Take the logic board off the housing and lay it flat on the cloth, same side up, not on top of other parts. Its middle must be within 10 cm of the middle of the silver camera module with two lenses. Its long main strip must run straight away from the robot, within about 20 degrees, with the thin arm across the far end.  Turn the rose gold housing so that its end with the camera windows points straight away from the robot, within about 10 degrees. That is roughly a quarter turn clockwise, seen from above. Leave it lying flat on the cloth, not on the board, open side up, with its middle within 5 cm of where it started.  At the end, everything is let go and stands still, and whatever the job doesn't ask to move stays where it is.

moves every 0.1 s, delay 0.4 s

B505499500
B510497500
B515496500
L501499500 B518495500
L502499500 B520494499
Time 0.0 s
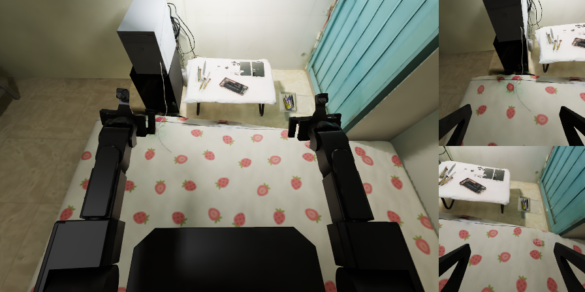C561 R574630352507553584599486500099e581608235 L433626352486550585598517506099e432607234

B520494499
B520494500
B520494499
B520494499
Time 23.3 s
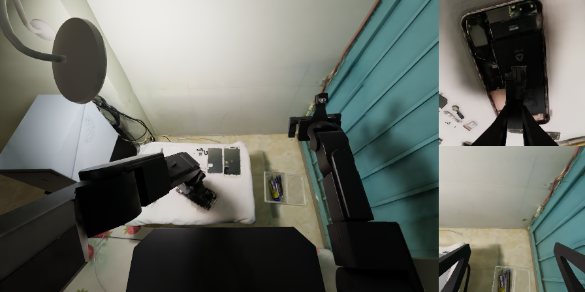C561 R574630352507553584599486500099e581608234 L476699314501600498431499428015e448588284

L483497524502518503500
L483496525502518503500
L480496525502517503500
L478496526503516503500
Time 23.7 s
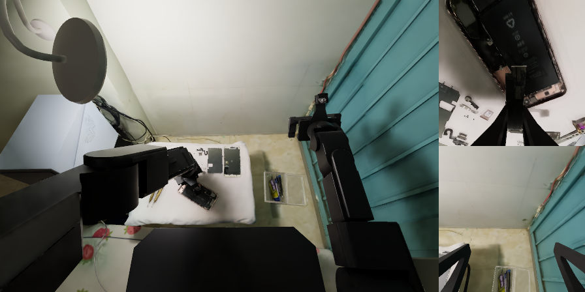C561 R574630352507553584599486500099e581608234 L472698320503600498415502447015e450584289

L476494525503515504500
L483498518502509503500e505503504
R499497502 L486502512501503502500e510506500
R499497501 L492503506500499500500e506505502
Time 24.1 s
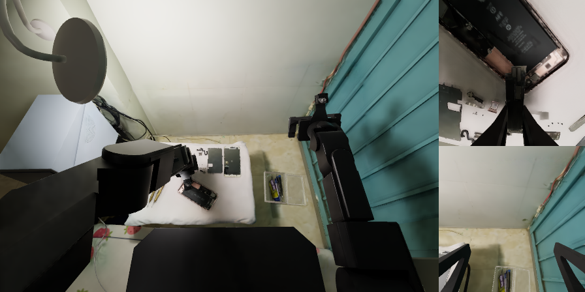C561 R574631352507554584599486500099e581608234 L469698328504600498403503477015e459583290

R499495501 L496507502500504500500
R499495501 L496505505500506500500
R499495502 L495507502499504500500
R500496501 L492506506500505501500
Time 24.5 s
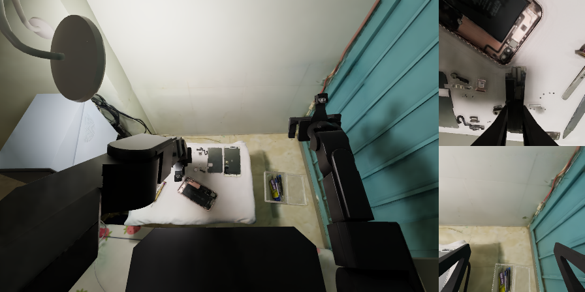C561 R574631352507555583599486500099e581608234 L463694335500600501400500490015e461582292

R500497501 L493504510501506501500
R501498501 L494505510501504501500e505508502
R502499501 L495507508e507509501
R502499501 L491509506
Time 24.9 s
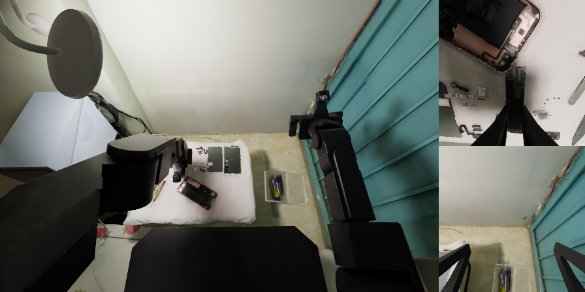C561 R574628351507555583599486501099e581608234 L463695334501600499400501497015e461582292

R501499501 L495510503
R501499502 L497508503
L497505503
L497502503
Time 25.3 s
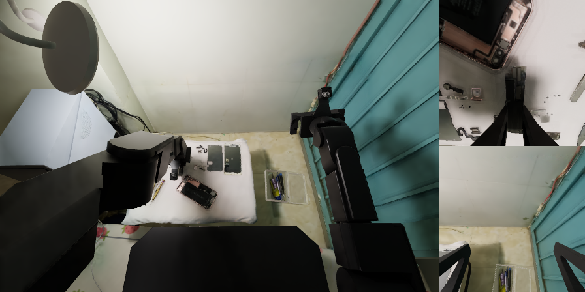C561 R573625351507554584599486501099e582607234 L462693336502600499400502501015e461581292

R502499499 L497500503
R502499499 L497499503
L498499503
L500499502
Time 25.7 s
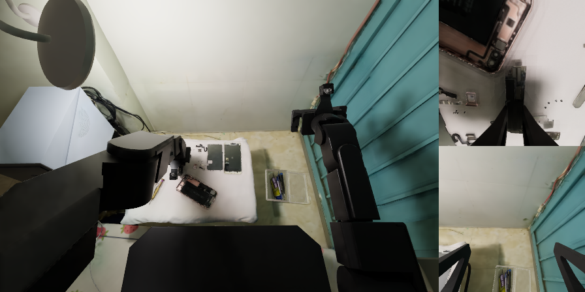C561 R573622352507554584599486501099e582607235 L462693336502600499400502501015e461581292

L500499502
L501500502
L504500501e505501499
L498502499e505502498
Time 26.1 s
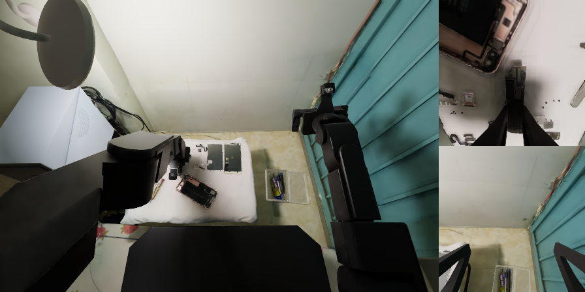C561 R574621352507554584599486501099e582607235 L461693336501600499400501501015e461581292

L491502500500506505500
L498501500
L498502500
L498502499
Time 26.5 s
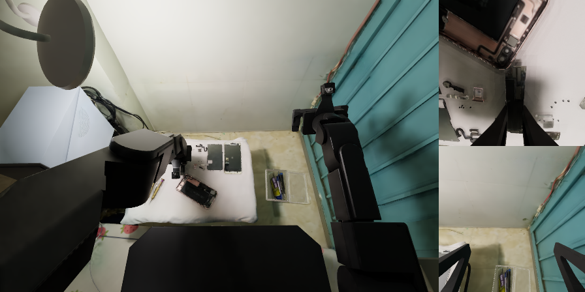C561 R574621352507554584599486501099e582607235 L463693337502600499400502500015e462581292

L498502499e497501499
L500502498e497501500
L504503497
L504503498
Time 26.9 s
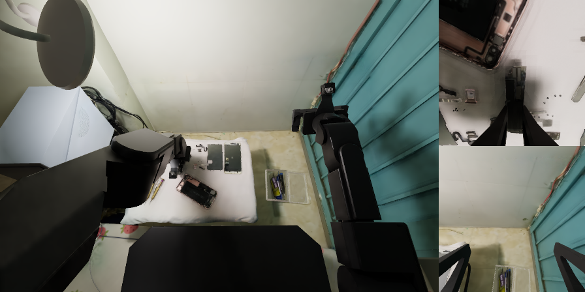C561 R574621352507554584599486501099e582607235 L461693337500600500400500503015e463581292

hold
hold
hold
L501503500
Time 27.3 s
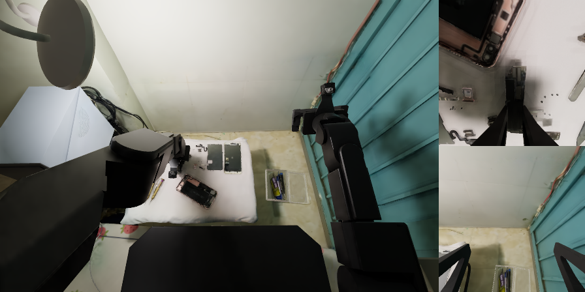C561 R574621352507554584599486501099e582607235 L461692337500600500400500502015e462581292

L500506500501499500500
L501508500
L500510498
L501510498
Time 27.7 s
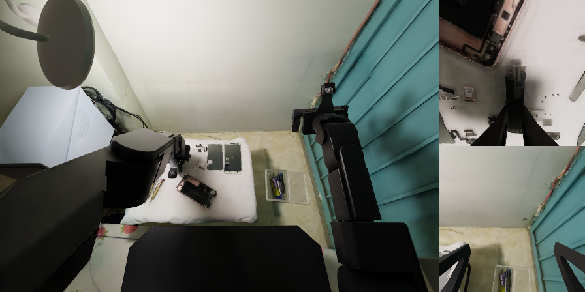C561 R574621352507554584599486501099e582607235 L461692338500600500400500502015e462581292

L501511497
L501510497
R500499502 L501509497
L501507497
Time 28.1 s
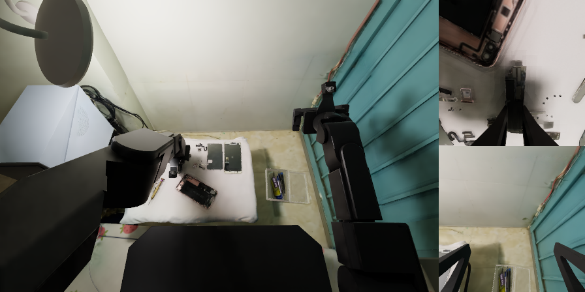C561 R574620351507554584599486501099e582607235 L461692338500600501400500502015e463581292

L501505497
L501504497
L500503498
L500502499
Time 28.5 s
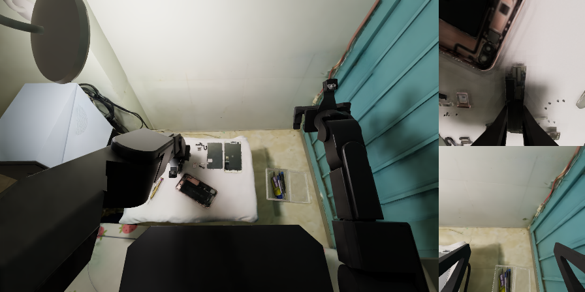C561 R574618352507554584599486501099e582607235 L461692338500600501400500502015e463581292

hold
hold
hold
hold
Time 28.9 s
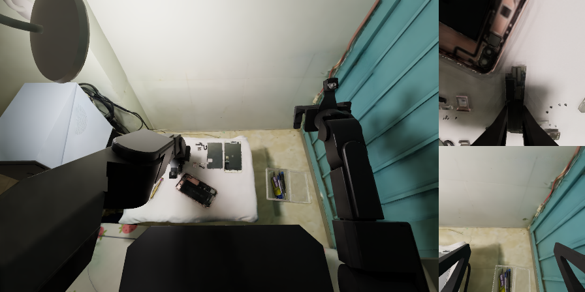C561 R574618352507554584599486501099e582607236 L461693337501600501400501501015e463581292

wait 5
L500502500500500500535
L499502500500500500535
L500502499499500500523
L500501500500500500505
hold
hold
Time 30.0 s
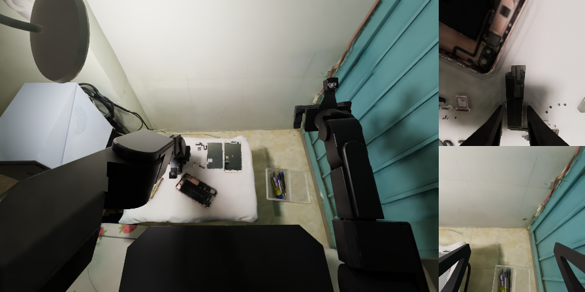C561 R574618352507554584599486501099e582607236 L461693337500600501400500501036e463581292

hold
L500499500
L500497500
R500502499 L500493500
R500502499 L500489500
R500504498 L500480500500493500508
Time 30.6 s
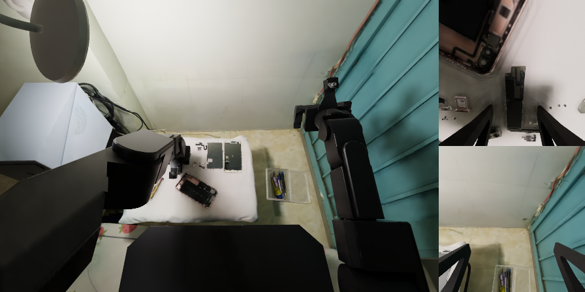C561 R574617352507554584599486501099e582607236 L461693337500600501400500501049e463581292

R499504497 L500473499499487500508e429469522
R499503498 L501473494501479502512e403465526
R499504498 L509469483499480496508e388466525
R499505498 L517461484501477496512e407470518
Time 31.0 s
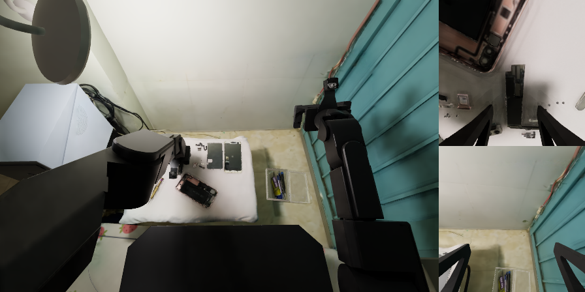C561 R574618352507553585599486501099e583607236 L461692337501600500400501501051e462581292

R499505498 L534462478501477495508e430478509
R499505498 L544470469500477494512e449490500
R499503499 L544477467499479494508
R498502499 L538484474500484493512
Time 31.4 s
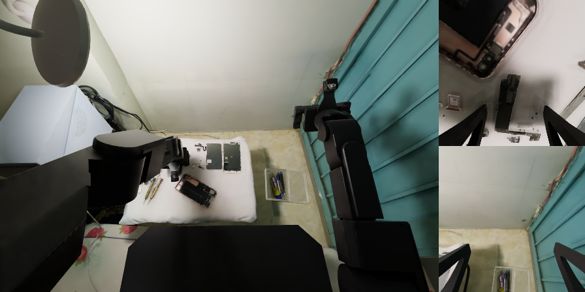C561 R574618352507553585599486501099e582607236 L456693334496600500402496480065e453580293

L524495474499484495508
L515499471498483497511
L513497476499483498508
L517494479500483497512
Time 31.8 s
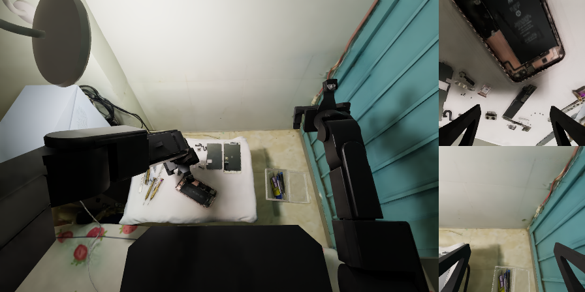C561 R574619352507553584599486501099e582607236 L467684328498600502413499450079e437577293

L517494481500483497509
L512495486499490497505
L511497489500492497500
L510496492501491498500
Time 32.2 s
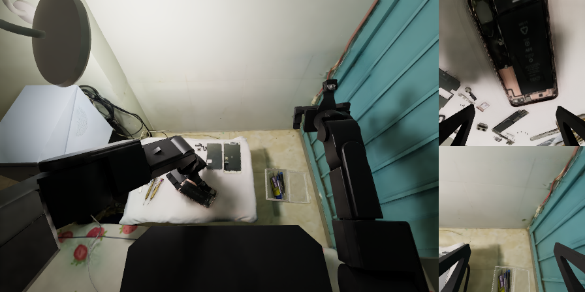C561 R574619352507553584599486501099e582607236 L473684318498600501429499429093e434583285

L512498488500491498500
L512498489499494498500
L513499494500497497500
L509500501
